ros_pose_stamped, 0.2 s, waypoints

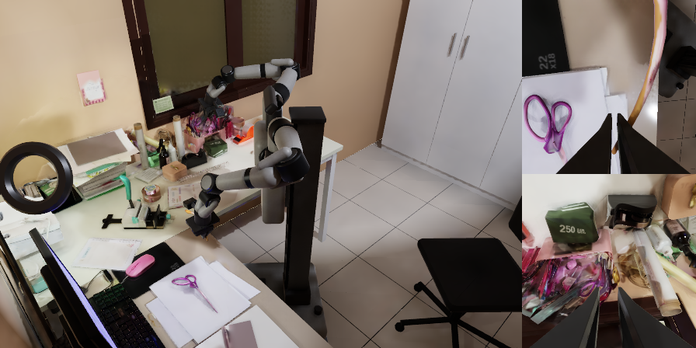R 327 -437 272, 25 -24 -94, 82 57 8, 18. L 295 271 137, 7 -18 -98, -83 -56 4, 5. Base. Camera 124 1309 1111, -3 -82 -56, -100 4 0
right_pose: {position: {x: 0.3270, y: -0.4374, z: 0.2725}, orientation: {x: 0.463, y: 0.868, z: -0.047, w: 0.171}}
right_gripper: {position: 0.0176}
left_pose: {position: {x: 0.2954, y: 0.2711, z: 0.1369}, orientation: {x: 0.879, y: -0.467, z: 0.074, w: 0.063}}
left_gripper: {position: 0.0051}
base: {forward: 0.0000, left: 0.0000, turn_left: 0.000}

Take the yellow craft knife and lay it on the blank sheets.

right_pose: {position: {x: 0.3249, y: -0.4475, z: 0.2712}, orientation: {x: 0.482, y: 0.858, z: -0.061, w: 0.168}}
right_gripper: {position: 0.0174}
left_pose: {position: {x: 0.2906, y: 0.2850, z: 0.1342}, orientation: {x: 0.881, y: -0.464, z: 0.070, w: 0.058}}
left_gripper: {position: 0.0014}
